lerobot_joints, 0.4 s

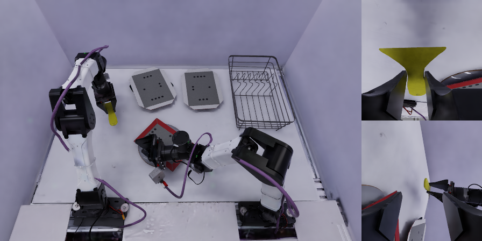R joints 60 110 47 49 -31 -89, 196 165 118, -5 98 -22, 14 22 96, 60. L joints 5 130 115 -77 1 -16, 397 335 78, -4 -1 -100, 36 -93 0, 26. Camera -129 14 855, 52 1 -85, 3 -100 1
{"right_j1.pos": 60.2, "right_j2.pos": 110.1, "right_j3.pos": 47.2, "right_j4.pos": 48.6, "right_j5.pos": -30.9, "right_j6.pos": -88.9, "right_grip.pos": 67, "left_j1.pos": 5.2, "left_j2.pos": 129.7, "left_j3.pos": 114.7, "left_j4.pos": -77.1, "left_j5.pos": 0.9, "left_j6.pos": -15.7, "left_grip.pos": 30}

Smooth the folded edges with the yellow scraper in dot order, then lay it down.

{"right_j1.pos": 60.2, "right_j2.pos": 110.1, "right_j3.pos": 47.2, "right_j4.pos": 48.5, "right_j5.pos": -30.9, "right_j6.pos": -88.9, "right_grip.pos": 67, "left_j1.pos": 2.2, "left_j2.pos": 119.1, "left_j3.pos": 99.7, "left_j4.pos": -76.3, "left_j5.pos": 5.6, "left_j6.pos": -33.2, "left_grip.pos": 0}
